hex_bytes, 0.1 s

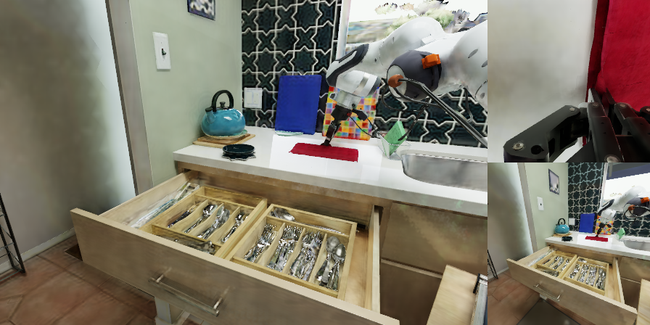R 359 280 1062, -32 95 7, -49 -10 -87, 9. Camera 310, 0 33 94, 100 0 0

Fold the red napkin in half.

800800800800800800FFF
